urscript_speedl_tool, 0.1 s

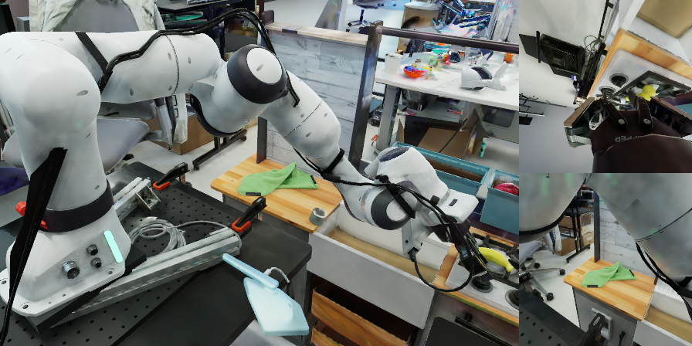R 504 661 645, 63 72 -28, 28 13 95, 50. Camera 722, 0 53 85, 100 0 0

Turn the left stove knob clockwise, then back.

speedl(in_tool([0.000, 0.000, 0.000, 0.00, 0.00, 0.00]), a=5)
rq_move(104)
